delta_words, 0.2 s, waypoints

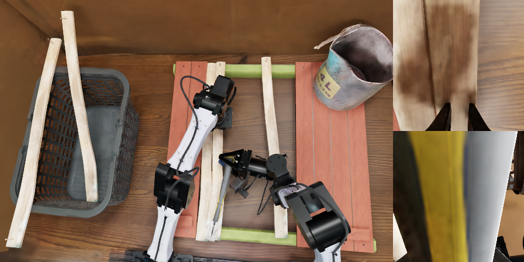R -45 1026 183, -95 10 29, -2 -96 27, 35. L -59 1063 317, 1 100 8, 100 0 -8, 13. Camera 1128, -12 96 26, 99 13 0

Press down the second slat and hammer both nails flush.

R left 3 up 17 tipnear 5 tipleft 3 close 35 L left 2 down 11 away 3 tipaway 0 close 1
